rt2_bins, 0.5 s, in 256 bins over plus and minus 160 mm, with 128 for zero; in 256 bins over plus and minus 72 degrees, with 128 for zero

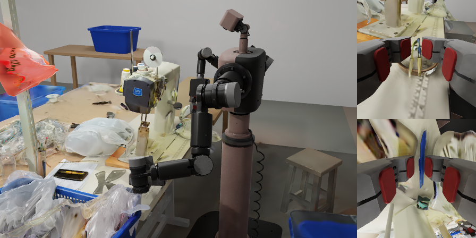R 356 -391 24, -5 36 -93, -84 48 24, 26. L 312 323 35, 31 -90 -30, -95 -32 -3, 19. Camera -372 1719 847, 35 -87 -34, -93 -37 0

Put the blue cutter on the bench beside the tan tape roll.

0 128 125 138 128 129 128 187 128 128 128 128 128 128 210
